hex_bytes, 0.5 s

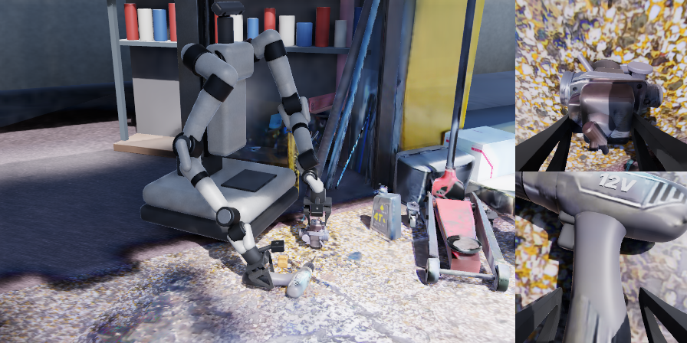R 44 875 1369, 57 82 -5, -8 0 -100, 70. L 223 801 1642, 3 100 0, -99 3 14, 55. Base. Camera 901, 0 34 94, 100 0 0

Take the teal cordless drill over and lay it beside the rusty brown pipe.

7FC7BE84B81F7FB7F834C81B80C8057F38027F4390800800800
